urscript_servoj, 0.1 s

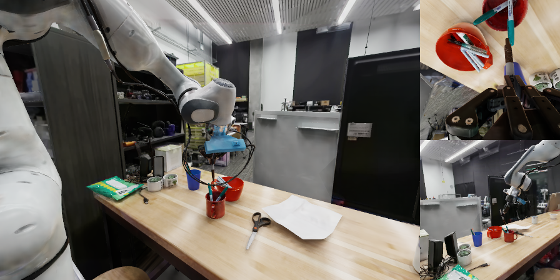R joints -16 -10 5 -136 39 138 -85, 542 -39 221, 34 34 -88, -72 69 -1, 11. Camera -35 -407 447, 82 54 -19, 55 -84 -1
servoj([-0.2860, -0.1679, 0.0848, -2.3721, 0.6758, 2.4002, -1.4806])
rq_move(223)

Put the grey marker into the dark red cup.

servoj([-0.2843, -0.2023, 0.0761, -2.4031, 0.7048, 2.3843, -1.4914])
rq_move(255)
